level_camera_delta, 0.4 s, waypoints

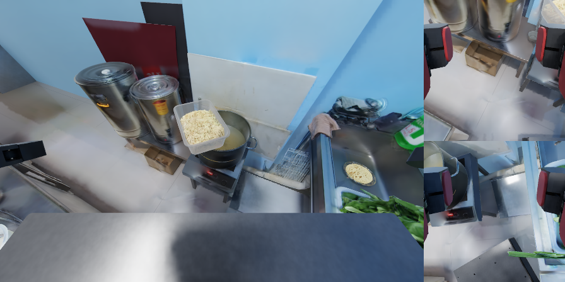R 499 264 127, 0 81 59, 80 36 -49, 106. L -492 267 196, 1 62 78, 100 0 -1, 106. Base. Head 0 50. Camera 875, 0 76 64, 100 0 0

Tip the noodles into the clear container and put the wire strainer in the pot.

R500500500500500500500 L500500500 B509502523
